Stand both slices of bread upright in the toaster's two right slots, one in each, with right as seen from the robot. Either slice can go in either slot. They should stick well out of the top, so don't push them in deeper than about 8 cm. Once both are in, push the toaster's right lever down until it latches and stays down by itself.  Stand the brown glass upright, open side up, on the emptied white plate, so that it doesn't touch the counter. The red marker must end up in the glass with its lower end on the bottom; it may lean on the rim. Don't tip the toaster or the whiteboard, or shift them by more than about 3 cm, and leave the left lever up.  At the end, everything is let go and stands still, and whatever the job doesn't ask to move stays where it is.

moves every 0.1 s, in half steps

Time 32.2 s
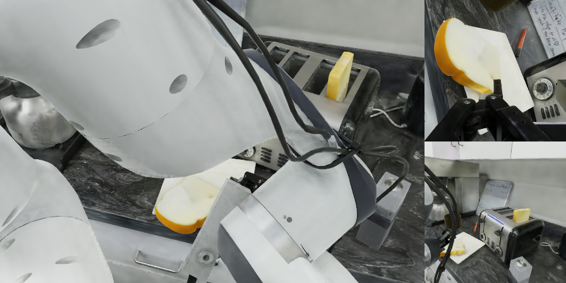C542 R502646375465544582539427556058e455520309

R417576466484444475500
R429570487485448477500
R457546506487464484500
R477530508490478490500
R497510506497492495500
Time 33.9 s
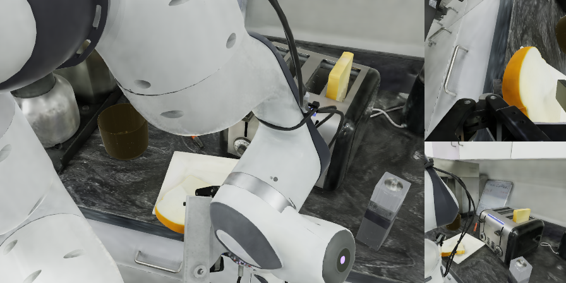C542 R486662376443558559504431572058e464520319

R480532539499492503500
R482522526
R486514517
R492508511
R491508509
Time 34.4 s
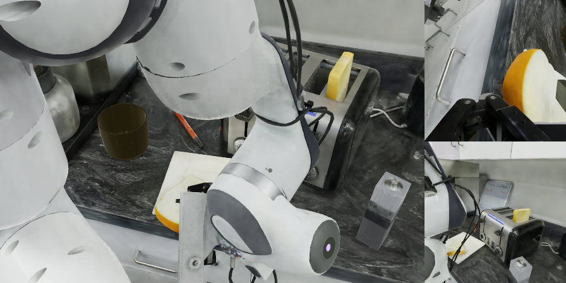C542 R483666381441557557502431572058e470522326

R496508505500500500460
R499504498500500500460
R502502495500500500460
R501500493500500500460
R501500493500500500462
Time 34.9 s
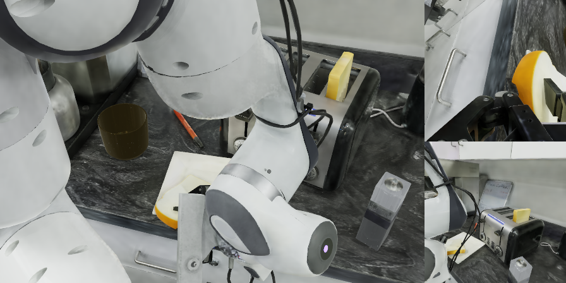C542 R482667381441557557502431572032e470522327

R501498493498500501467
R499492494498500501468
R500486496498500501468
R499472498
R499462498500502500470
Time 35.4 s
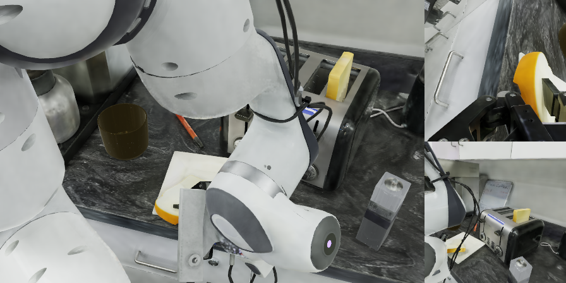C542 R482663381441557557503431572027e466521323

R498442505500502500471
R496430509500500500474
R496418521497500499478
R497414527497500499482
R497436523498500501487
